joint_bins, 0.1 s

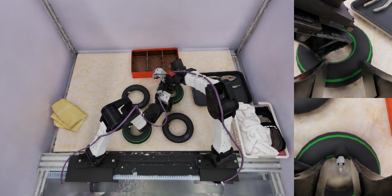R joints 25 118 84 -26 -27 -47, 414 -58 54, 21 60 -77, 97 -23 8, 38. L joints -55 126 47 74 -21 -1, 346 -77 61, 83 -55 -8, -55 -83 -1, 56. Camera -160 10 979, 48 4 -88, 1 -100 -4

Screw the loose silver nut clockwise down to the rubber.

127 129 129 127 127 129 115 128 128 128 128 128 128 167
